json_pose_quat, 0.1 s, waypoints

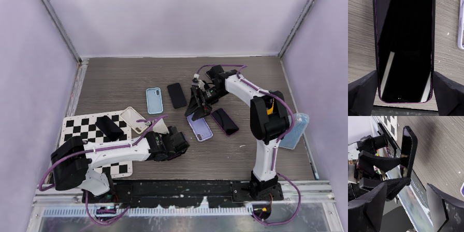R 295 -43 133, -23 83 -50, 12 -49 -86, 60. L 168 44 80, 57 -4 -82, 30 -92 26, 75. Camera -162 16 953, 48 1 -87, -1 -100 -2
{"right": {"position": [0.295, -0.043, 0.133], "rotation": [0.494, -0.860, -0.111, 0.067], "gripper": 0.060}, "left": {"position": [0.168, 0.044, 0.080], "rotation": [0.081, 0.935, 0.186, 0.291], "gripper": 0.075}}

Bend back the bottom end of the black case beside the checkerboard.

{"right": {"position": [0.294, -0.043, 0.133], "rotation": [0.493, -0.860, -0.111, 0.074]}, "left": {"position": [0.185, 0.018, 0.105], "rotation": [0.162, 0.914, 0.196, 0.316], "gripper": 0.058}}
